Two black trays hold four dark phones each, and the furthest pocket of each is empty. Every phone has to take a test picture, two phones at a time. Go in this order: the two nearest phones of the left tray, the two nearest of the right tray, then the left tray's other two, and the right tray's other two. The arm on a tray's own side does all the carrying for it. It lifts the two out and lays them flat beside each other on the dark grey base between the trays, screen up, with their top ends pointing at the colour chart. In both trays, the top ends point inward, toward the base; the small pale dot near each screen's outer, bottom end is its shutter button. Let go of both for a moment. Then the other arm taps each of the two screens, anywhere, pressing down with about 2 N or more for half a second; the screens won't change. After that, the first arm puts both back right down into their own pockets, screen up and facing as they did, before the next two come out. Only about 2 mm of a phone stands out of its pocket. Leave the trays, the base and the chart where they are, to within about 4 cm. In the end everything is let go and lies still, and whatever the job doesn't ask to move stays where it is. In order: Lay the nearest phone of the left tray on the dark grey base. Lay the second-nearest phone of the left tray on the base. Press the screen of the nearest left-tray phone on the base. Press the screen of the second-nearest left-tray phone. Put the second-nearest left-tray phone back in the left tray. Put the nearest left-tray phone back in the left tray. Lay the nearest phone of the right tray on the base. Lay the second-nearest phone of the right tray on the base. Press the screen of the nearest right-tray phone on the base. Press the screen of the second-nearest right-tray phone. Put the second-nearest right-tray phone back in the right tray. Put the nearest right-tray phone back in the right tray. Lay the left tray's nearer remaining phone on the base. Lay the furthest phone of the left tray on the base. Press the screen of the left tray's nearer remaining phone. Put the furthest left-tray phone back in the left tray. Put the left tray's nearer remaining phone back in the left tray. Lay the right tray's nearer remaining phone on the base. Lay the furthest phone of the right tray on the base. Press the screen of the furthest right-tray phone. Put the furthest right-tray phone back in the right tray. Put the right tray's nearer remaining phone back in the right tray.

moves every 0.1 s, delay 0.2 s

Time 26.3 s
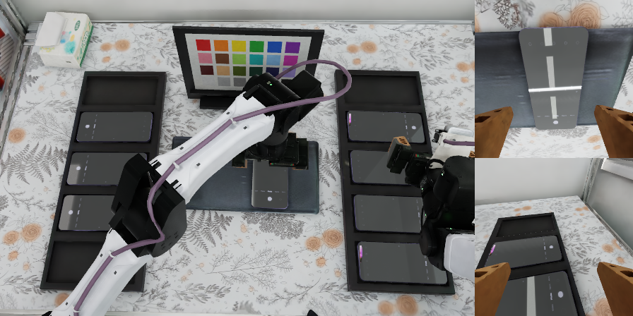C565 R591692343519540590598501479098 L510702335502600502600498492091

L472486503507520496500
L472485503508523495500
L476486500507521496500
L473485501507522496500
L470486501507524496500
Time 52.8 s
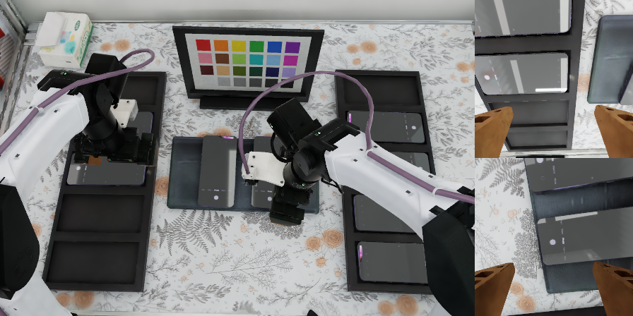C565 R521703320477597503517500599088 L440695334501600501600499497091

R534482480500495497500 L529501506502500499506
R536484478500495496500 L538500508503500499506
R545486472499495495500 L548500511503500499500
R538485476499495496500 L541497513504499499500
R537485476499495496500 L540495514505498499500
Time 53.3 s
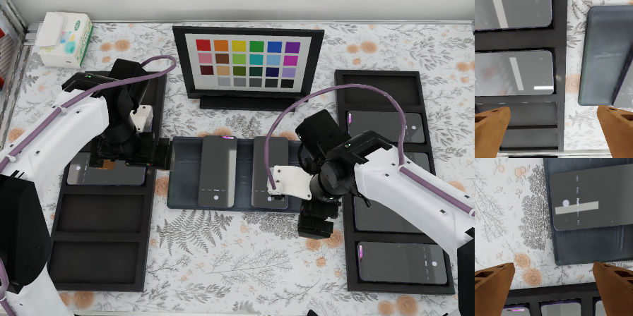C565 R534702314483598503515500599088 L450699333500600498600500495097

R538487474498495495500 L540495513505497499500
R545489469498495494500 L547495513504498499500
R537488473498495495500 L541495510503499499500
R536488473498495496500 L540495509503498499500
R538489472498494495500 L540495507502498499500
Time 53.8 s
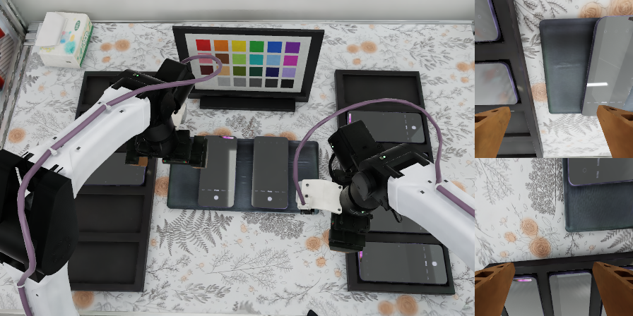C565 R547701308488599503513499599088 L466700336500600501600500495097

R544491467497494494500 L546495506
R536490471497494495500 L537495502
R535491470497494495500 L528498498
R536493470497494495500 L520500497
R538494467496494495500 L518501498
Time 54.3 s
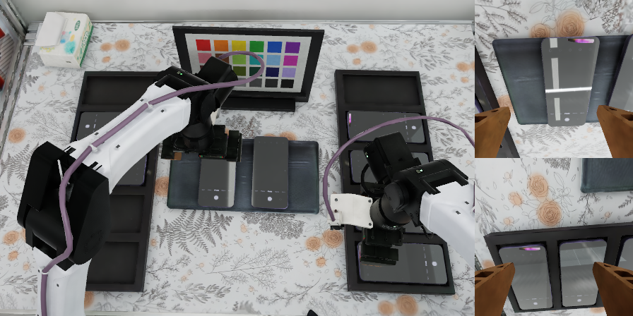C565 R559701302494600503510498599088 L480701339502600504600498495097

R534493469496494496500 L519501498
R527493472496494496500 L514503497
R522494474496494497500 L509505497
R518494475496494498500 L506506498
R515494477496495498500 L505508498
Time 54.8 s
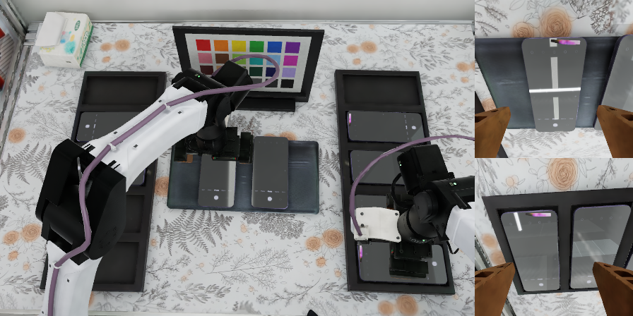C565 R571701297499600502508498600088 L484704339501600503600499497097

R511494479496496499500 L505508498
R507497480497496499500 L505509498
R504500481497497500500 L506509499
R503502483497497500500 L506509499
R502502487 L505509498
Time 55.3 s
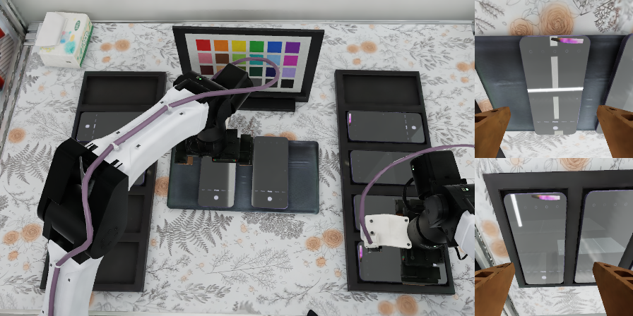C565 R574702294501600500506500600088 L484706339501600502600499497097

R502499491 L505507498
R501497493 L505505499
R501495494 L506503499
R501495493 L506503499
R501495493 L505503498
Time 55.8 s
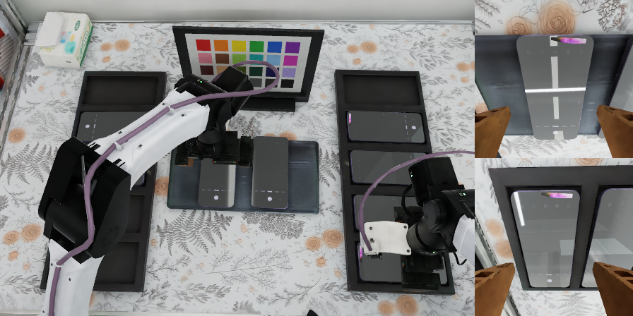C565 R574704292501600499505501600088 L484707339501600502600499497097

R501495493 L505503498
R501496493 L505502498
R501496493 L504502498
R501498492 L502501499
R501500493
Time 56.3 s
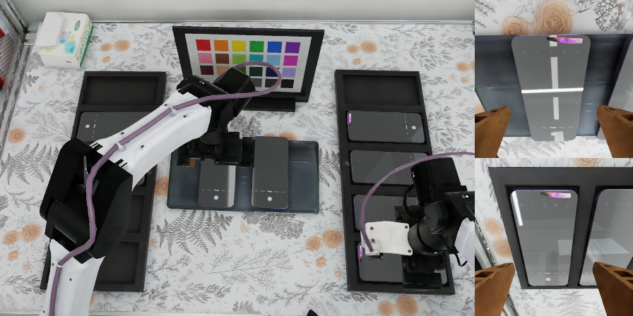C565 R574703292501600501504499600088 L486708339501600503600499497097

R501500494
R500500497
hold
hold
hold
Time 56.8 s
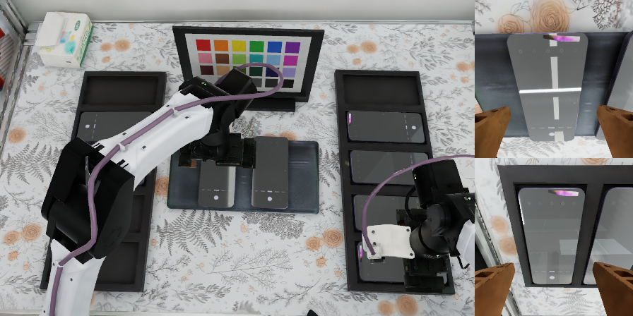C565 R575703290501600499504501600088 L486708339501600502600499497097

hold
L499503500
L498506499499499501500
L498508499
L498509499
L498509499499500501500
L498509500
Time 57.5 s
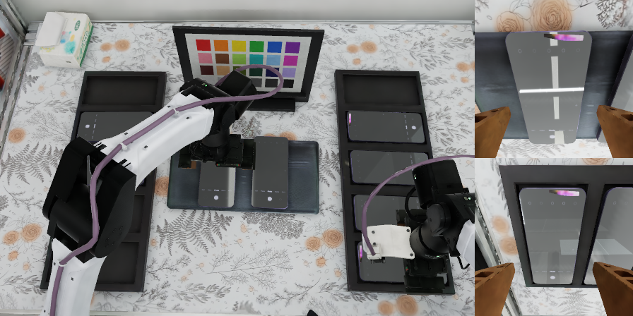C565 R575703290501600499504501600088 L485710338500600502600500497097

L499506501
L499504500
hold
hold
hold
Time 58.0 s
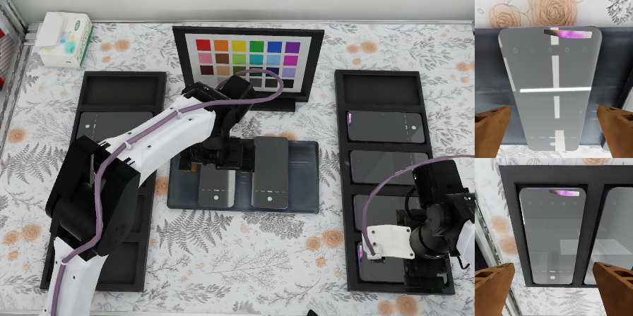C565 R575703290501600499504501600088 L485712338499600501600501497097

hold
L499500500499500500466
L499500500499500500466
L499499501499500500482
L500499500499500500489
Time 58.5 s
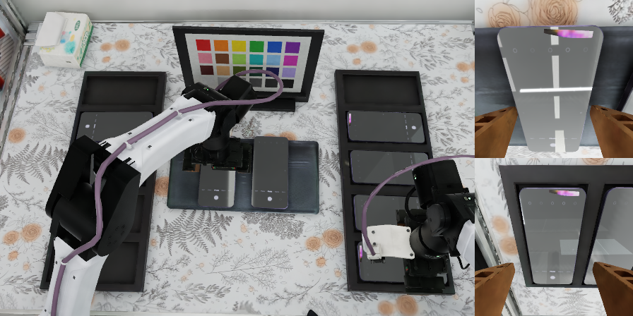C565 R575703290501600499504501600088 L485712338499600501600501497075

L500499500499500500489
L501499500499500500489
L502488502502500498490
L503478504504500497490
L504468505506500496490
L505459507508500494490
L500455504508504494490
L495450502508507495490
L485450496507516496490
L473456490505522497490
L464466485503526499490
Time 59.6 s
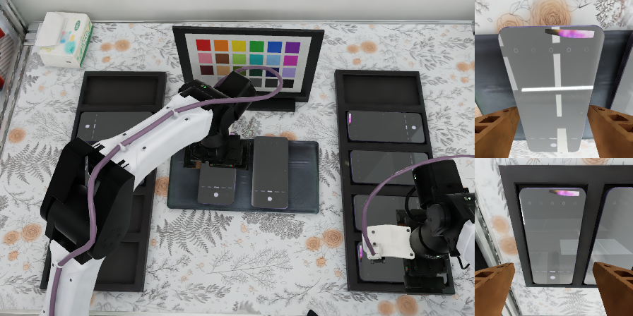C565 R575703290501600499504501600088 L485706339502600505600498492075

L461472484503528500490
L464475484503530499490
L467477484504532499490
L469477487505532498490
L469479488506532498490
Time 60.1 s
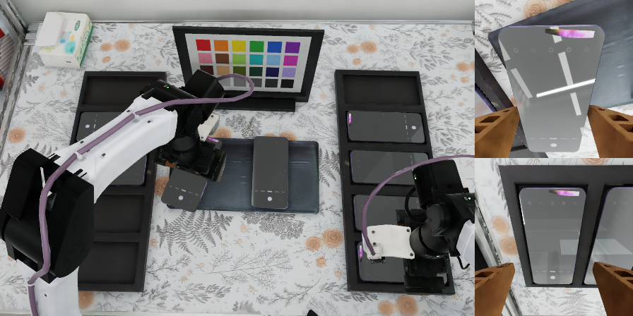C565 R575703290501600499504501600088 L470702333500600502593501463075

L470480490506532497490
L470481491507533497490
L470482492507533497490
L471483492507533497490
L471483491507533497490
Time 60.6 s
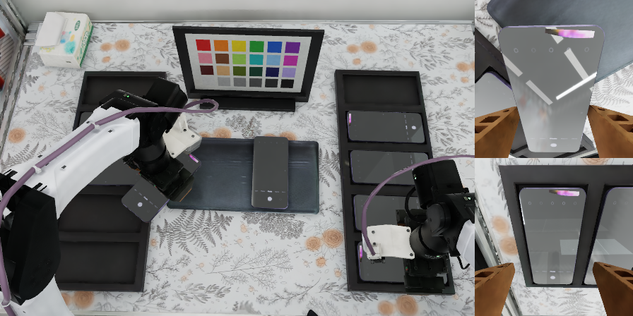C565 R575703290501600499504501600088 L455701326499600499575500433075

L471484491507533497490
L470485490507533497490
L470486490507533497490
L470489490507533498490
L471491490507533498490
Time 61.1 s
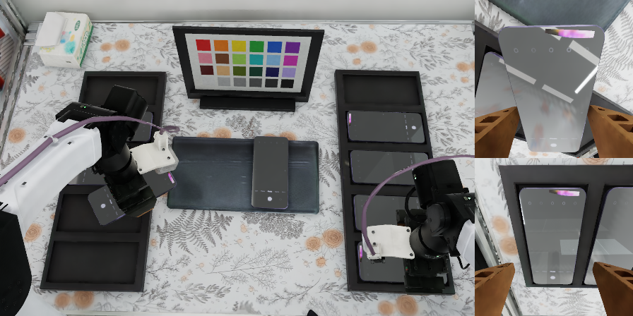C565 R575703290501600499504501600088 L441700321499600499547499412075

L471494490507534498490
L472496490507533499490
L482495495507526498490
L487498497507522498490
L490500500507518499490
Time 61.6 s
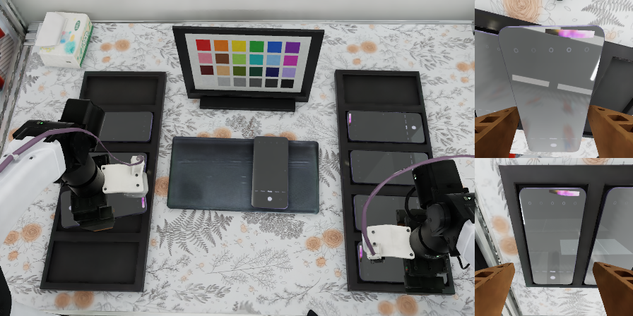C565 R575703290501600499504501600088 L429701316500600498516498401075

L493499500507513498490
L497500502507509498490
L500501505508506498490
L501502505507504498490
L501502505507502498490
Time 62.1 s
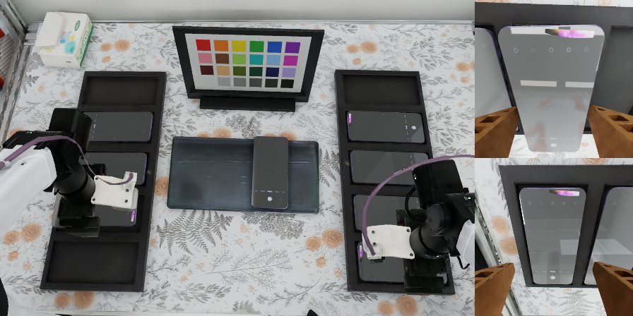C565 R575703290501600499504501600088 L426705314500600498502498400075

L501501505506502498490
L501502504506501498490
L501503503505501498490
L501504503504501498490
L501501503504501498490
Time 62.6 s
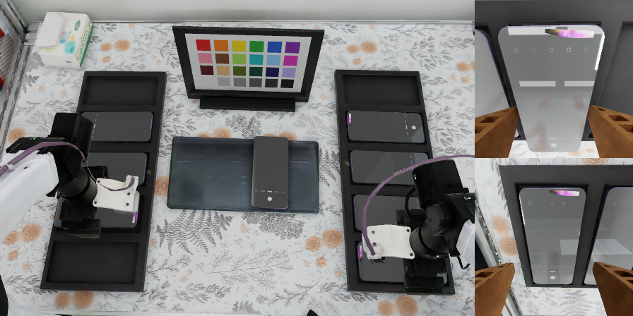C565 R575703290501600499504501600088 L426708315500600501501501400075

L501500503504501498490
L501499501503501498490
L501499500503501498490
L501498500503501498490
L501498500503501498490
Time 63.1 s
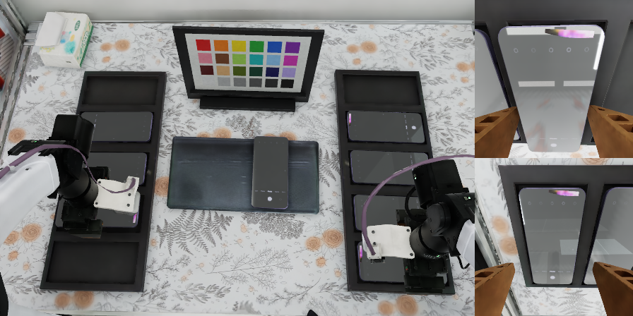C565 R575703290501600499504501600088 L426708315500600502500502400075

L501497501503501498490
L502495503503501498490
L503495503503500498490
L502495503
L501497502
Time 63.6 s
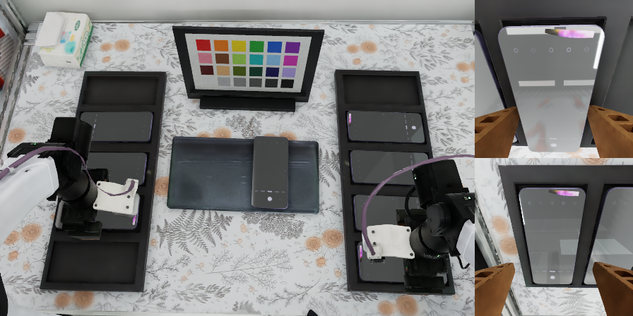C565 R575703290501600499504501600088 L426709315501600503500503400075

L501499500
L500500500
hold
L500502499499500501490
L500504499498500501490
L500506498
L500507497496500501490
L500509496495500501490
L500511495494500501490
L500513494493500501490
L500513494493500501490
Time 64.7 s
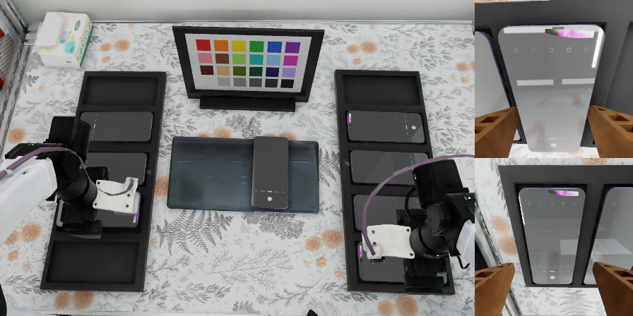C565 R575703291501600499504501600088 L426709315502600504500504400075

L500513494493500501490
L500513494493500501490
L500513494493500501490
L500513494493500501490
L500513493493500501490
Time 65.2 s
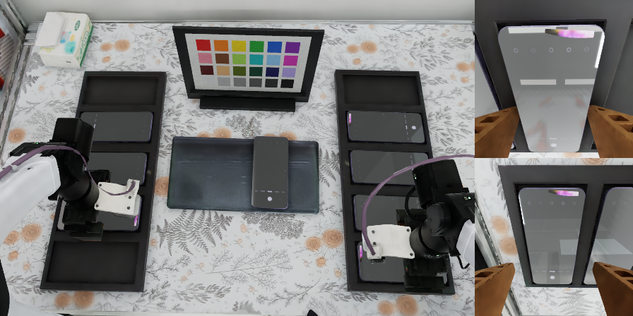C565 R575703291501600499504501600088 L426711314502600499500499400075

L500514493493500501490
L500500500500500500490
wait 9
L500501500500500500514
L500501500500500500514
L500501500500500500511
L500502503
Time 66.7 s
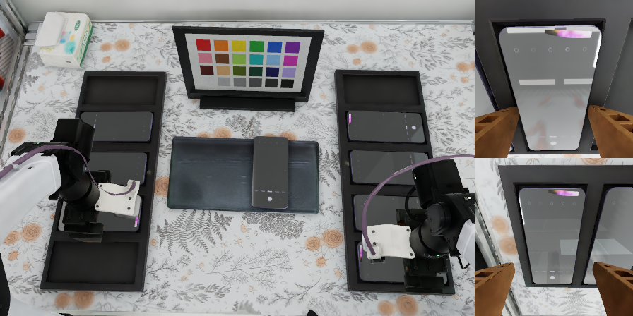C565 R575703291501600499504501600088 L426711313502600497500497400087

L500502503
L500502503
L500496506504500500500
L500490508507500500500
L500480510509500500500
L500471511510500500500
L507471506505496500500
L514473504501493500500
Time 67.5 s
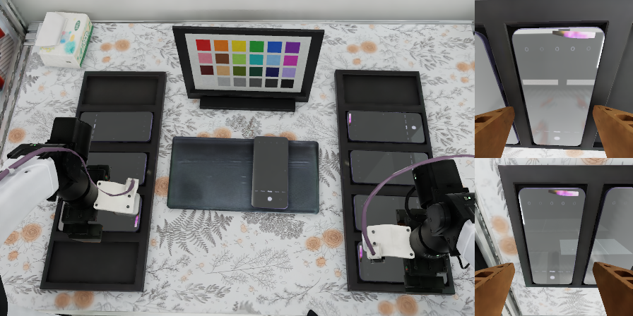C565 R575703291501600499504501600088 L426707316502600507500507400088

L527477504498486499510
L538481502495480499510
L531487498494481499505
L530492498492477500500
L530497497491474501500
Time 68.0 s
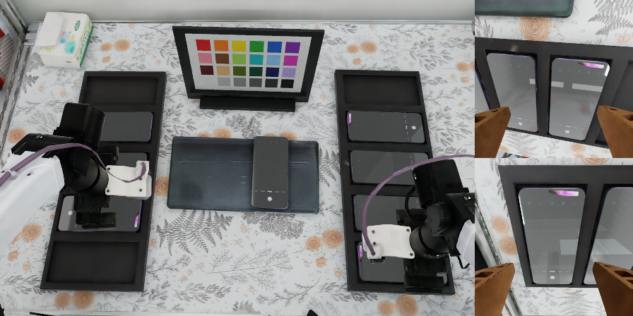C565 R575703291501600499504501600088 L437699322505599515510514402097

L527498497491478502500
L528498499493476502500
L528498500493474502500
L524499500493478503500
L527499501493477503500
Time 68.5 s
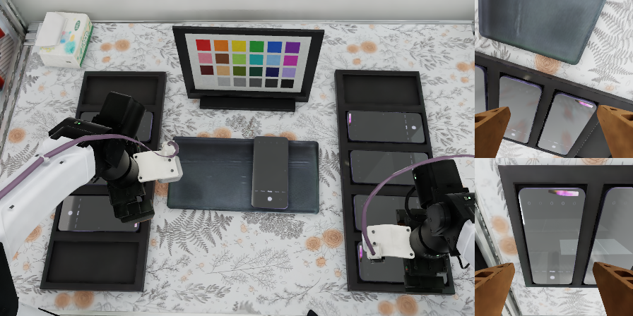C565 R575703291501600499504501600088 L450698324506599511534509407097

L529500501493474504500
L523500500494478504500
L526500500494477504500
L527500501494475504500
L523500501494479504500
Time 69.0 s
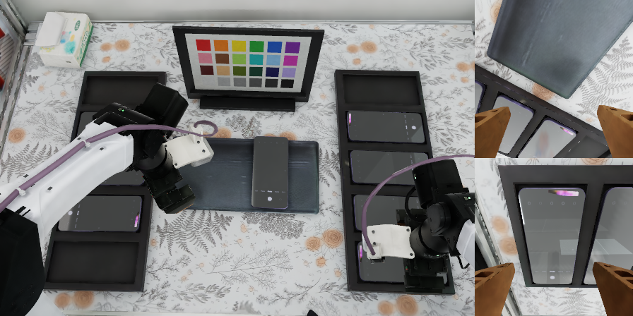C565 R575703291501600499504501600088 L463698327506599510555505417097

L527501501494478504500
L528502500494475505500
L523502500494479505500
L526503500494478505500
L527502499493476505500
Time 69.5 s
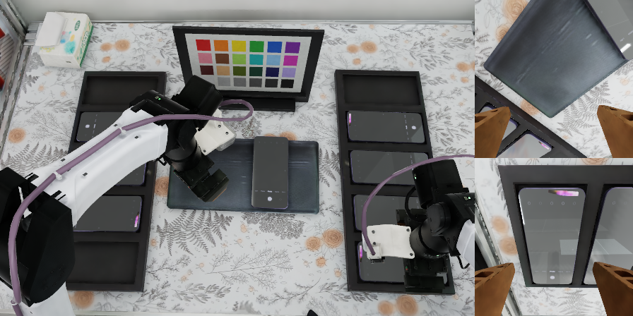C565 R575703291501600499504501600088 L478698331507599509573501432097

L522502500494479505500
L526503498494478505500
L526504497493476506500
L522505498494479506500
L524507497494479506500
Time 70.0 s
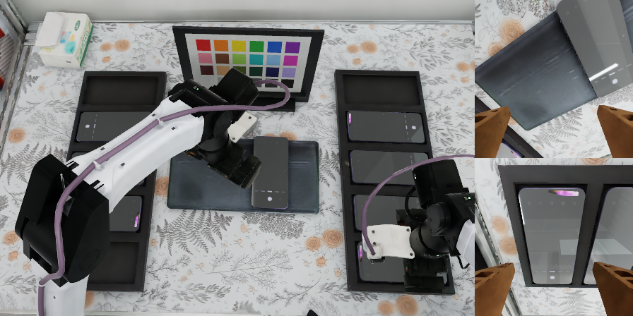C565 R575703291501600499504501600088 L491697335507599508588498452097

L525508496493477506500
L521507497494480506500
L524509496493479506500
L522510493492478506500
L520510494493480506500
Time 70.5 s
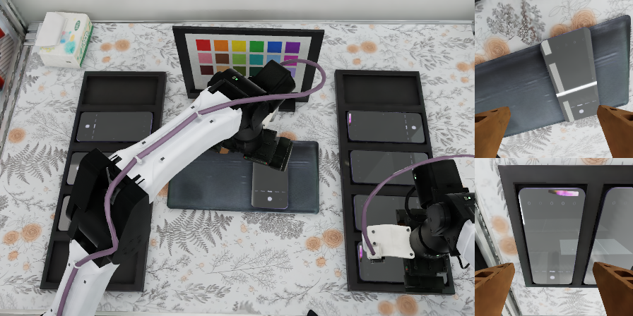C565 R575703291501600499504501600088 L504698339507599508596495473097

L515513489492482507500
L510515486491484507500
L504514486492488507500
L496518483492492508500
L491520482493495509500
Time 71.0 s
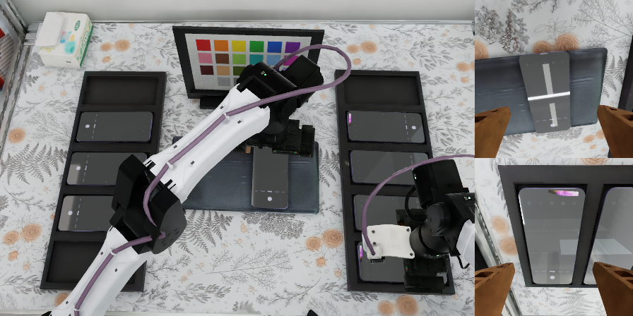C565 R575703291501600499504501600088 L515699343509599509599492492097

L492521484494497508500
L493522485495498507500
L497516490497499505500
L500510493499499503500
L502505496
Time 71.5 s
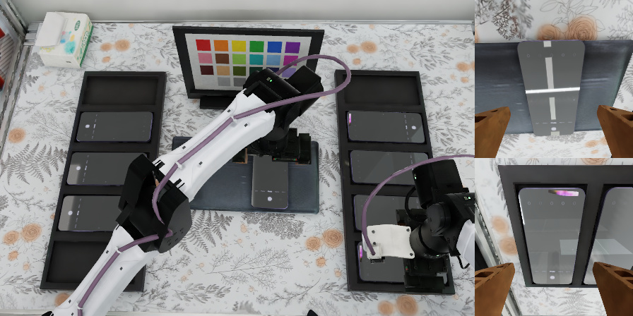C565 R575703291501600499504501600088 L512707339502600502600498496097

L501507494
L500504493
L501498494
L502494495
L501493494
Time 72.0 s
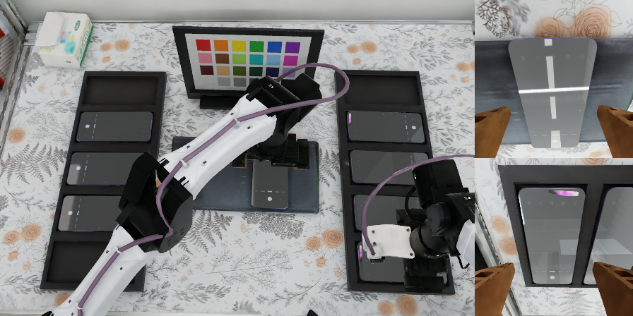C565 R575703291501600499504501600088 L513710339502600502600498496097

L501493494
L500493494
L500493494
L499494495
L497494497
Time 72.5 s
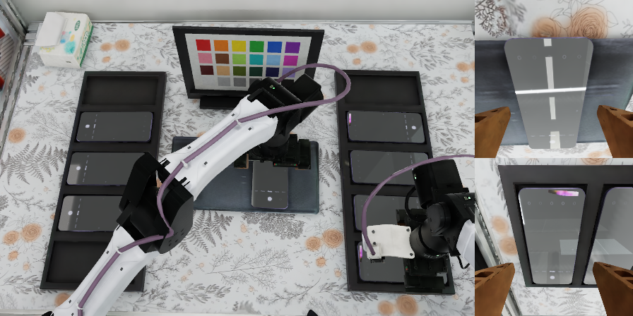C565 R575703291501600499504501600088 L514710339503600502600497496097

L496494498
L495495499
L496497499
L497499500
L497501501
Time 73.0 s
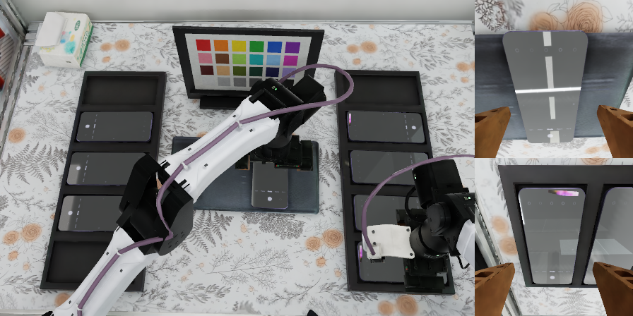C565 R575703291501600499504501600088 L514708338503600502600498497097

L498501502
L499501502
L499501502
hold
hold
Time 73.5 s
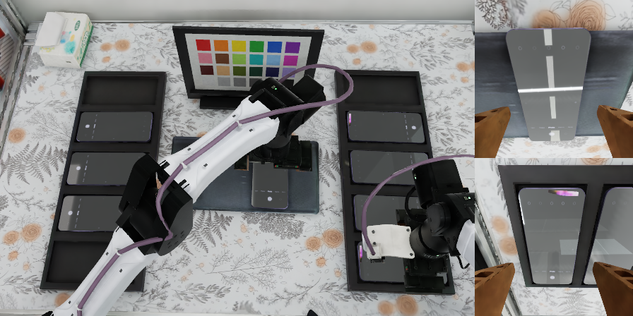C565 R575703291501600499504501600088 L513708337502600502600498497097

L499504501
L499507501500500501500
L499508500
L500510501499501501500
L499513501499500502500
L500513501
L500513501
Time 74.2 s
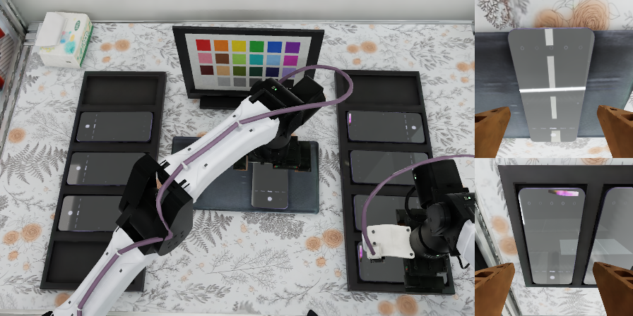C565 R575703291501600499504501600088 L513709337501600502600499497097

L500513501
L500513500
L500513500
L500513500
L500512500
L500512500
L500511500
L501507501
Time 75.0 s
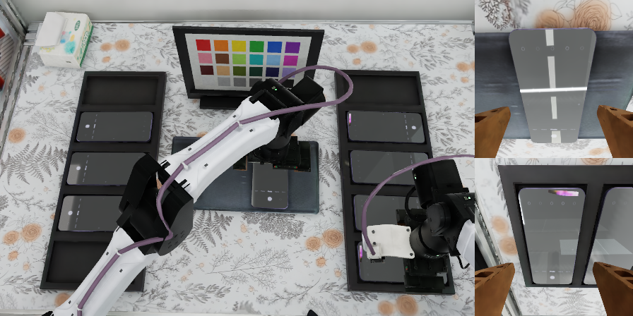C565 R575703291501600499504501600088 L512710337500600501600500497097

L501503501
L501501501
hold
hold
hold
